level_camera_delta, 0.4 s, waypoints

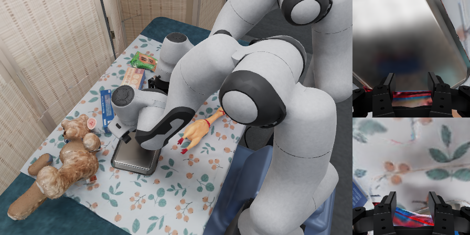R -66 904 732, -24 97 -8, 77 14 -62, 40. L -133 903 568, 4 97 24, -71 -14 69, 40. Camera 981, 1 81 58, 100 -1 0

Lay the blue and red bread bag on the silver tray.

R474498446500500500499 L480498446500500499501
